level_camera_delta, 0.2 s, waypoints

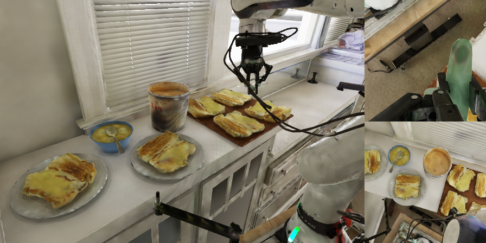R 257 317 769, 8 94 -34, -98 14 13, 21. Camera 543, 1 50 86, 100 -2 0

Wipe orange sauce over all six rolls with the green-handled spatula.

R399454505493505506479
